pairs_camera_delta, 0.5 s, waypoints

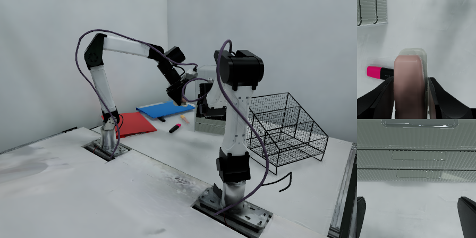R 163 -19 1072, 32 -8 94, 94 12 -31, 84. L 13 -84 1096, 58 78 24, -33 49 -81, 27. Camera 516, 0 -93 -37

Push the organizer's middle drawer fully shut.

R: position x=+22 y=+22 z=+50 rotation rx=+0.0 ry=+1.2 rz=+0.4 grip=-1 | L: position x=+2 y=+0 z=+2 rotation rx=+0.3 ry=-0.2 rz=-0.3 grip=-16
